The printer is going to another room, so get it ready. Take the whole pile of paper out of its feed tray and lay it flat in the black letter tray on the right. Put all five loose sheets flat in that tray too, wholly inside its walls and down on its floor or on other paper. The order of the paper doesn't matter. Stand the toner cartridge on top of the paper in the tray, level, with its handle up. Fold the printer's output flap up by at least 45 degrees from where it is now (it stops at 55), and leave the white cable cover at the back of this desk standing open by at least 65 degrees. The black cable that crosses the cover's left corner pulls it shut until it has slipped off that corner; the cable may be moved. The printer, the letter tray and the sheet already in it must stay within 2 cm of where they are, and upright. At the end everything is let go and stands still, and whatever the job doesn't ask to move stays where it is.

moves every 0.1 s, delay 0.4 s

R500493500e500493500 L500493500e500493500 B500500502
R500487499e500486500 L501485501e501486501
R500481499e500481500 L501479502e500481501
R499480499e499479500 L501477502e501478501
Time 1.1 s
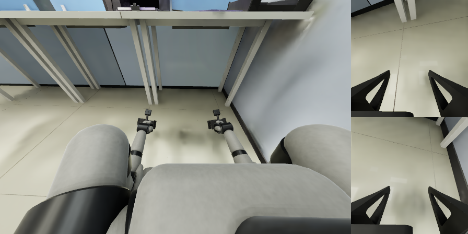C546 R586657389511565575598480503089e578605271 L447656388485564575597523500089e459605270

R499480499e499476500 L501477501e502476501
R500480499e499477500 L501478501e501477501
R500480499e499478500 L500478501e501478501
R499480499e500478500 L501478501e501478501
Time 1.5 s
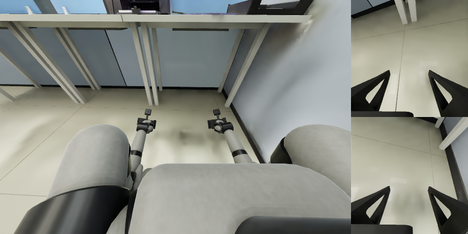C545 R584653387511565575598480503089e576602268 L445652386485564575597523500089e456602268

R499480499e500478500 L501478502e501478501
R499480499e499478500 L501478502e501478501
R499479499e499478500 L501478501e501477501
R499479499e500478500 L500479501e501477501
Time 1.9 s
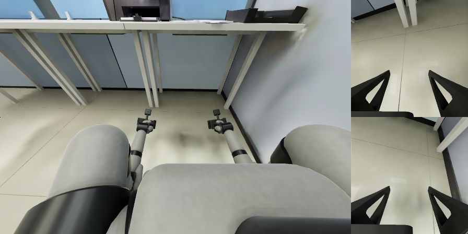C545 R576651387511565575598480503089e568599269 L437649387485564575597523500089e448599269

R499480499e500478500 L500478501e501478501
R499480499e499478500 L500478501e501478501
R499479499e499478500 L500478502e501478501
R499480499e500478500 L500478502e501477501
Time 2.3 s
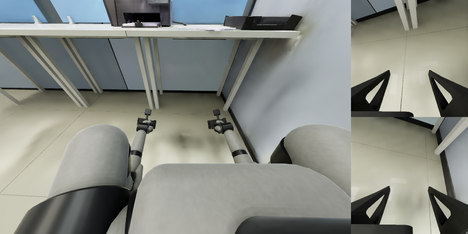C546 R579657386511565575598480503089e570605268 L439655385485564575597523500089e451605267

R499480499e500478500 L500478501e500478501
R499480499e499478500 L500478501e500478501
R499480499e499478500 L501477502e501478501
R499480499e500478500 L501477502e501478501
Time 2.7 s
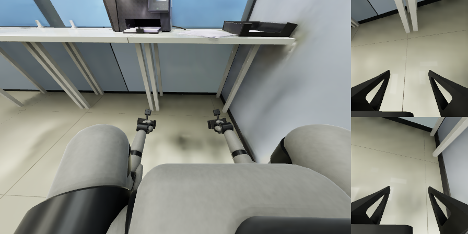C545 R583653388511565575598480504089e575602270 L444652386484565575597523500089e456602268

R499480499e500478500 L501477502e501478501
R499480499e499478500 L501477502e501477501
R499479499e499478500 L501477502e501477501
R499479499e500478500 L501477502e501477501
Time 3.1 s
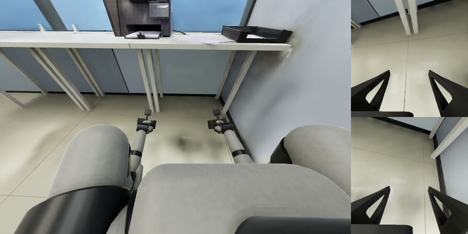C545 R584654388510565575598480504089e577602270 L445653386484565575597523501089e457602268

R499480499e500478500 L501477502e501478501
R499480499e500478500 L501477502e501478501
R499480499e499478500 L500478501e500478501
R499479499e499478500 L500478501e500477501
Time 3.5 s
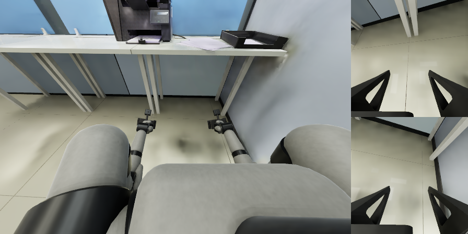C545 R583650391510565575598480504089e576598273 L444649389484565575597523501089e457598271

R499480499e500478500 L500477501e501478501
R499480499e500478500 L500478501e501478501
R499480499e499478500 L501478501e501478501
R499479499e499478500 L500477501e500477501
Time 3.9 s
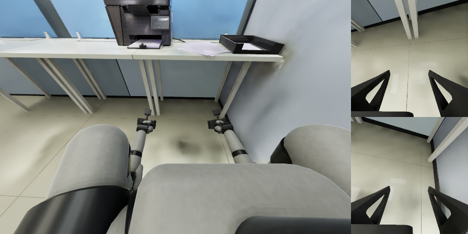C546 R582654388510565575598480504089e575603270 L442653386484564575597523501089e455603268

R499480499e500478500 L500477501e500477501
R499480499e500478500 L500477501e501478501
R499480499e500478500 L501477501e501478501
R499480499e499478500 L501477502e501478501
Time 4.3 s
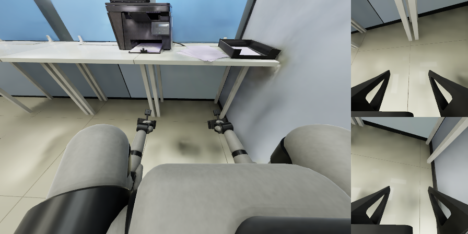C545 R580654388510565575598480504089e573602269 L440653385484564575597523501089e453602267

R499479499e499478500 L500477502e500477501
R499480499e500478500 L500477501e500478501
R499480499e500478500 L500478501e501478500
R499479499e499478500 L501478501e501478500
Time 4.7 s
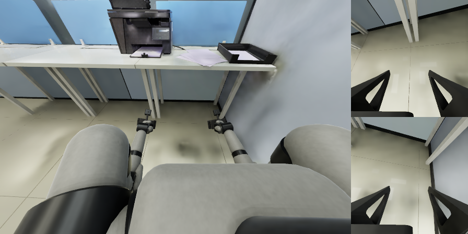C546 R583655387511565575598480504089e575603269 L443654386484564575597523500089e456604268

R499479499e499478500 L500477501e500477500
R499480499e500478500 L500478501e500478500
R499480499e500478500 L500478501e501478500
R499480499e499478500 L501478501e501478500
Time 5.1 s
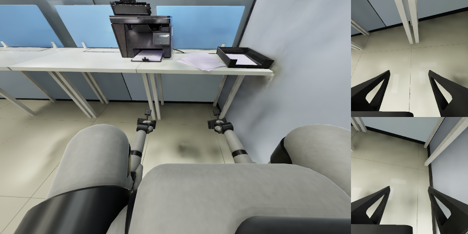C546 R581654390511565575598480503089e573602272 L442653389485564575597523500089e454602272

R499479499e499478500 L500478501e500477500
R499479499e500478500 L500477501e500477500
R499479499e500478500 L500478500e501478500
R499480499e499478500 L501478501e501478500
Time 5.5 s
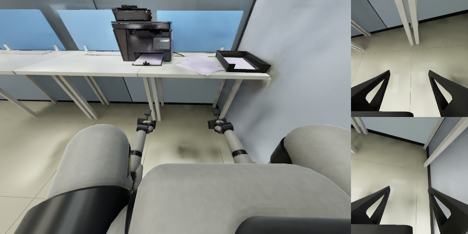C545 R583653387512565575598480502089e573601269 L443652388485564575597523499089e454602270

R499480499e499478500 L501477501e501478501
R499479499e500478500 L500477501e500477501
R499480499e500478500 L500477501e500477501
R499480499e500478500 L500476502e501478501
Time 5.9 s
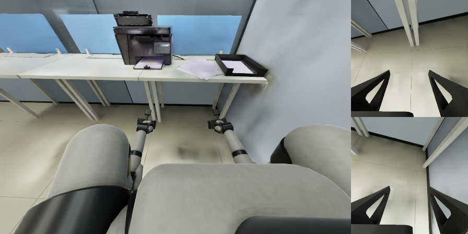C546 R581655387511565575598480504089e573604269 L441654385484565575597523500089e454604267

R499480499e499478500 L501477502e501478501
R499479499e499478500 L501477501e501478501
R499479499e500478500 L500477501e500477501
R499480499e500478500 L500477502e500477501
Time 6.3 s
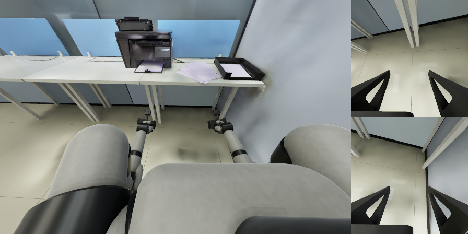C545 R581654387512565575598480502089e571602269 L441653387486565575597523499089e452602269

R499480499e500478500 L500477502e501478501
R499485499e499484500 L501483501e501484500
R499492499e499491500 L500490501e500491500
R499498499e499496500 L500496501e501496501
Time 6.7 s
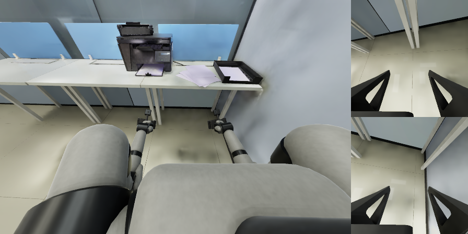C546 R581654387511565575598480504089e573603269 L441653385484565575597523500089e454603268

Re499497500 L501497501e501497501
Re499498500 L500498501e501497500
Re499498500 L500497501e501497501
L500498501
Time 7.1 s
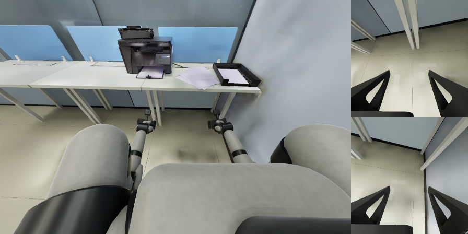C546 R584655390511565575598480503089e576603272 L445654389485565575597523500089e457604272

L500498501
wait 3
R500492500e500492500 L500492500e500492500
R500485500e500485500 L501485500e500485500
R499479500e500479500 L501480500e500480500
R500478500e500478500 L500478500e500478500
R500477500e500478500 L500477500e500478500
R500478500e500478500 L500478500e500478500
R500477500e500477500 L500478500e500478500
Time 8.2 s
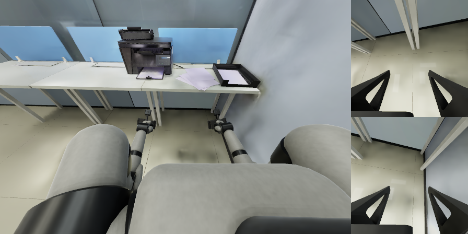C546 R582654389511565575598480504089e575602271 L443653388484565575597523501089e455602270

R500478500e500477500 L500478500e500477500
R500478500e500477500 L501477500e500477500
R500478500e500478500 L501477500e500478500
R500478500e500478500 L500478500e500478500
